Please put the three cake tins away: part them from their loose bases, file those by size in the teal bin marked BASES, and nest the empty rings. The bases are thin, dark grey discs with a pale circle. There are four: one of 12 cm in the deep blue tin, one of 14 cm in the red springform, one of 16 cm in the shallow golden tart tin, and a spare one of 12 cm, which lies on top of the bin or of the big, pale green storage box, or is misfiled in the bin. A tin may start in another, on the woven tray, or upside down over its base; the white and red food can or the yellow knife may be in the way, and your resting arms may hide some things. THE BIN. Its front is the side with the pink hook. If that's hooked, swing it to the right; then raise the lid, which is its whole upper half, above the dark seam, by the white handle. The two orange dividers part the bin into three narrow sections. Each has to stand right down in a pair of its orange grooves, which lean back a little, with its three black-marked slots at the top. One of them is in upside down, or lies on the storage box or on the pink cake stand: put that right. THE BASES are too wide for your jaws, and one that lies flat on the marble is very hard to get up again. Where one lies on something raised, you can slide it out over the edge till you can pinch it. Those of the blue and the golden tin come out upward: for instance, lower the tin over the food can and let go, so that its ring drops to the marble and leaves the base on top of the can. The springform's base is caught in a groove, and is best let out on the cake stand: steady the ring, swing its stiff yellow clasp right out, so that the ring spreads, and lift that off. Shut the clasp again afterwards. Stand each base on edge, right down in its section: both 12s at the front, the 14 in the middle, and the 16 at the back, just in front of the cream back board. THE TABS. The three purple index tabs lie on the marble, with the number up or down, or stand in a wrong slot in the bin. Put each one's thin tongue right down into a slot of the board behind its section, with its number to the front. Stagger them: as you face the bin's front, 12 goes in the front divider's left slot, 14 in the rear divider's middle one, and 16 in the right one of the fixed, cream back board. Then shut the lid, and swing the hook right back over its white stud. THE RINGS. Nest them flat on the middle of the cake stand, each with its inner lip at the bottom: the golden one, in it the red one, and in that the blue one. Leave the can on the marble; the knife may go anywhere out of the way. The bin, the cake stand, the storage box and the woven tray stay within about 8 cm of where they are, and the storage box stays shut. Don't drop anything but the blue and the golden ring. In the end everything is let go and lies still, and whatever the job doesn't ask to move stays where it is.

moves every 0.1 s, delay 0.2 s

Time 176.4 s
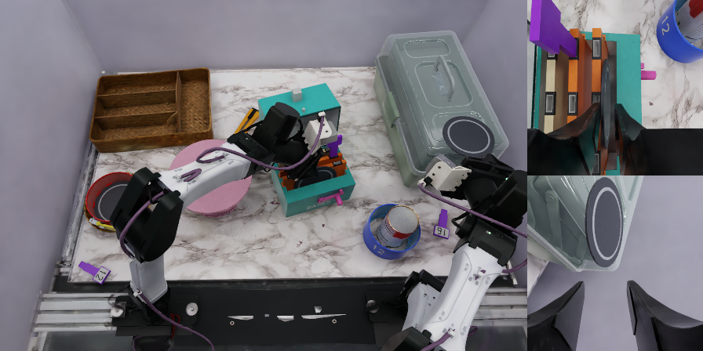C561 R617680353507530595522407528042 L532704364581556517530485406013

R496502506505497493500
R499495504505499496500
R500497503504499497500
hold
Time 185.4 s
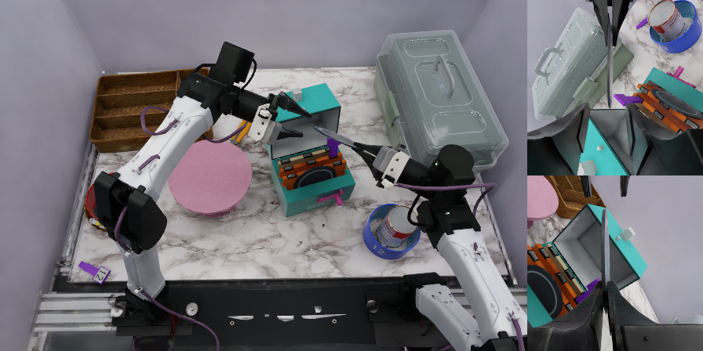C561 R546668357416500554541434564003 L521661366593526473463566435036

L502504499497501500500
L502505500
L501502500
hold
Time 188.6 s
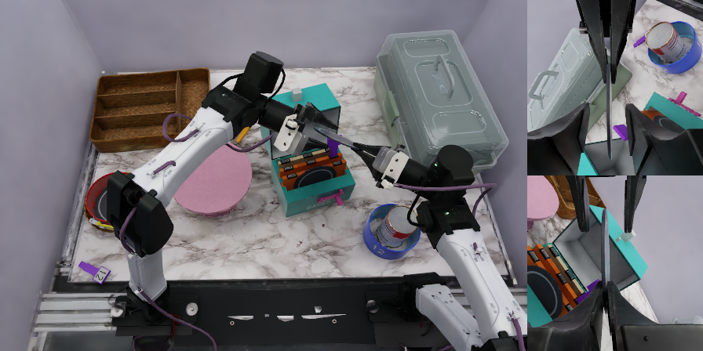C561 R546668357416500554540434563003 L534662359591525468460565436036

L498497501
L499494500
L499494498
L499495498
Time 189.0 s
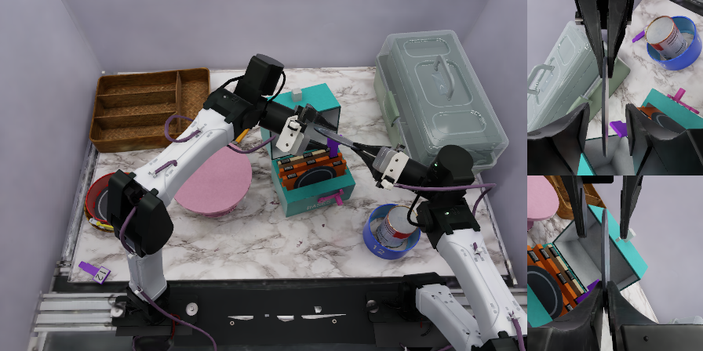C561 R546668357416500554540434563003 L534664360592526469460564435036

L499495498
L499496498
L499496498
L499497498
hold
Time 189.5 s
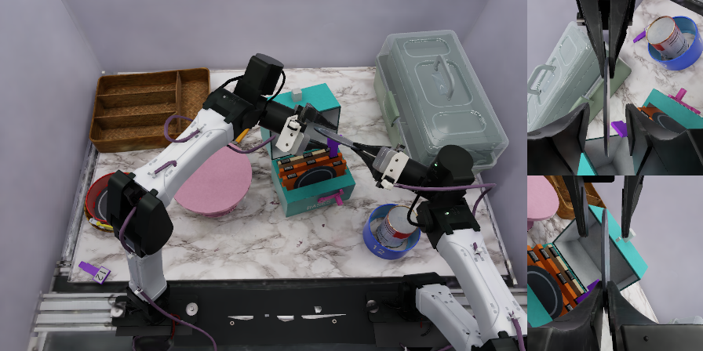C561 R546668357416500554540434563003 L534664360592526470460565435036

hold
hold
hold
hold
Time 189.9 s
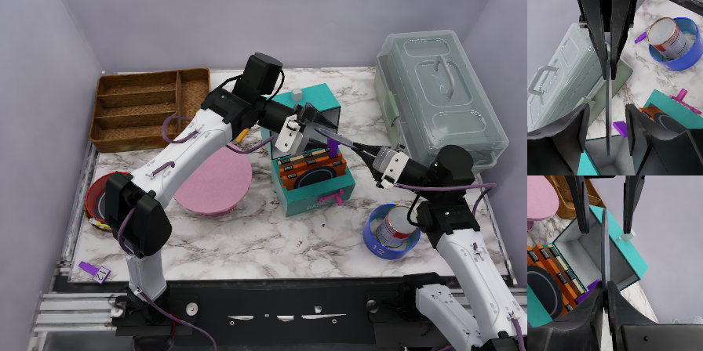C561 R546668357416500554540434563003 L534663360592525470461565435036

hold
hold
L500501500500500500463
L500500500500500500463
L500500500500500500475
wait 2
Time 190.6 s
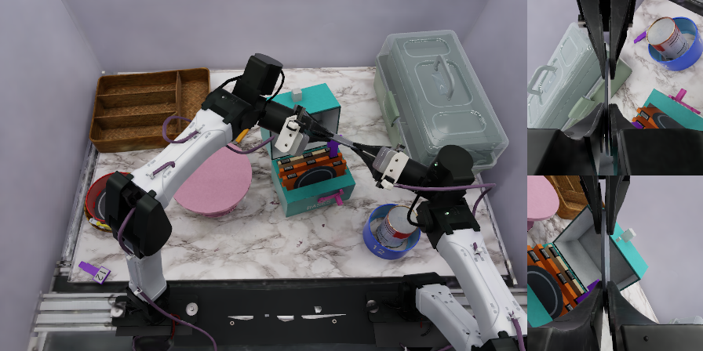C561 R546668357416500554540434564003 L534663360592525470461565435002

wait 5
R500500499500500500520
R500501498500500501520
R500500498500500501517
hold
hold
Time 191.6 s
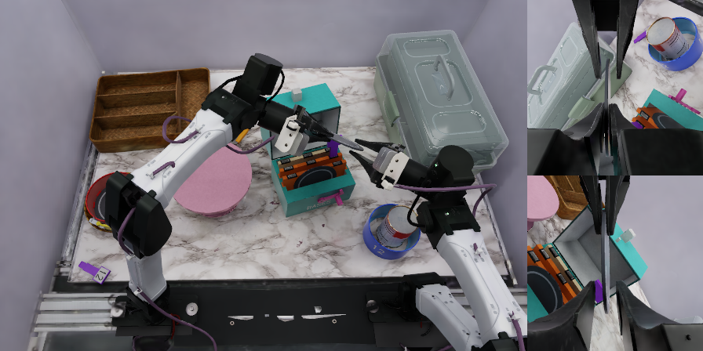C561 R546668357416500554540434563021 L534663360592525470461565435003

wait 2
R505501493498498500500 L493491497
R511502486497496500500 L486482494499499501498
R519503479497495500500 L483480493494494505498
R524505476497495500500 L482476494490490508498
R525508472496495500500 L487485501485485511498
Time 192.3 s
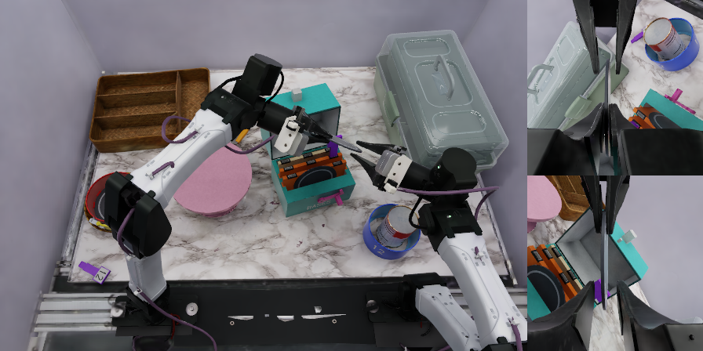C561 R548667355415499553540433563022 L533663359591526469460563433003

R525509470495494500500 L491497507480481515498
R523508475495497500500 L496513513472475520498
R520506480496500501500 L499521517467470523498
R510507487496499501500 L502527521463466524498
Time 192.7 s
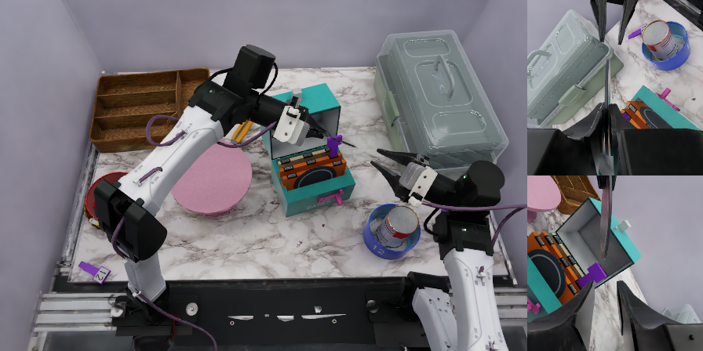C561 R557666348416498554540432561022 L529657359592531477463552423003

R504508492496498501500 L505534520461464524498
R500507496495498502500 L506534520461463522498
R500507498495499502500 L505530520463461520497
R501506499495500502500 L506526521467462516497
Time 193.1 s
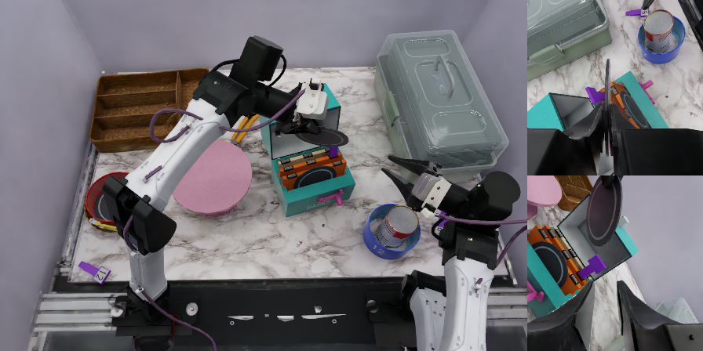C561 R561666344416498554540430560022 L529661364590544492482521404003

R502506500495500501500 L507526521471463514497
R502505500496500501500 L508528515477469510497
R502503500497500501500 L509528511483475507497
L506531503489485505497
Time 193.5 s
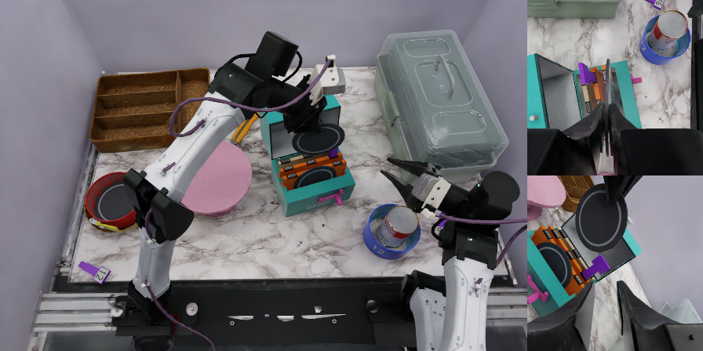C561 R561667344415499553540433562022 L530666369583556507513492401003

L506531500494492504497
L505518500499496501497
R500498501 L505499502503498498497
R500498501 L506485503506498496497
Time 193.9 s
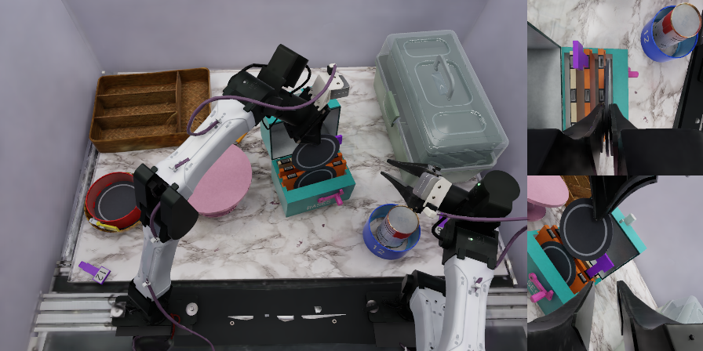C561 R561668344415500553540435564022 L530679369576565508529478407003

R500497500 L506482503506499495497
R500498500 L505485502505499496497
R500497500 L505488502505499497497
R500497500 L505491501504499498497
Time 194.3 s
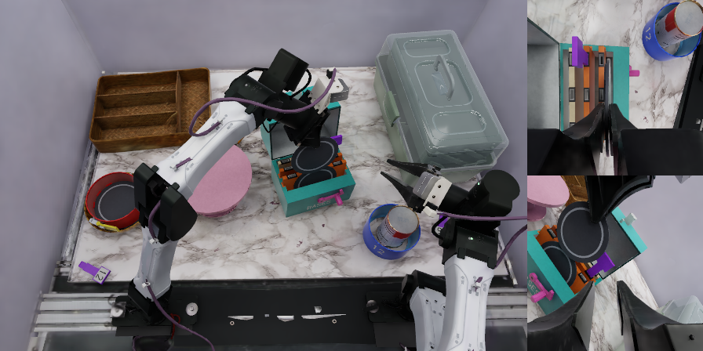C561 R561668344415500553541435564022 L530679369576565509530478407003

R500498500 L503495501
R500498500 L502499501
R500498500 L500501502
R500498500 L499503501
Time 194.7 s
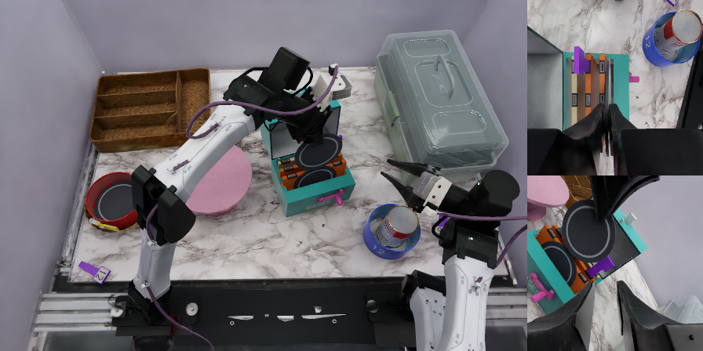C561 R561668344415500553541435564022 L532676369577562512529481406003

R500498500 L499502500
R500498500 L499502500
R500498500 L499502500
R500498500 L499502500
L499502500
L499502500
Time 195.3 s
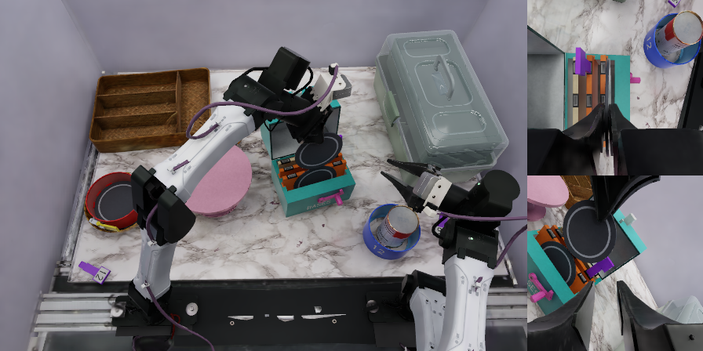C561 R561668344415500553540434564022 L532676369577562513530482406003

L499502500
hold
L501504500500500500497
L503506500501500499497
L504510499
L504508499503500498497
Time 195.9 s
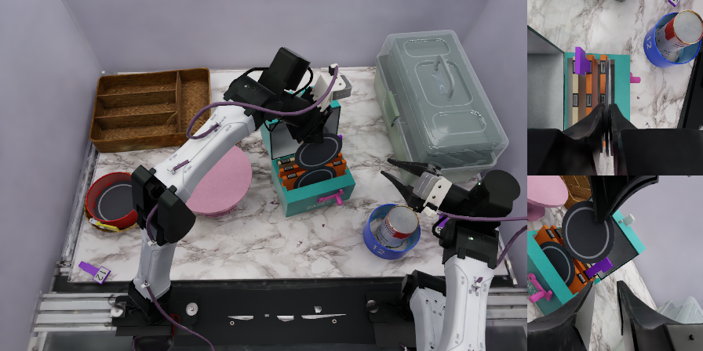C561 R561668344415499553540434563022 L532677369577563512530481406003

L505505498504500497497
L506502498504501497497
L507503498504501496497
L507504499504501497497
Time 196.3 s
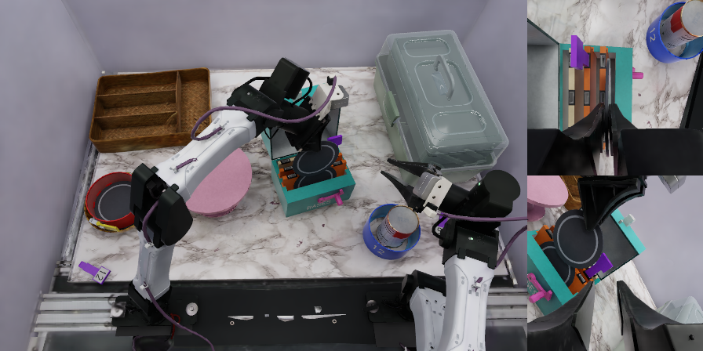C561 R561668344415499553540434563022 L531684368576564511531480407003

L506507498503500497497
L506506498503500497497
L507506498503500497497
L506505499504500497497
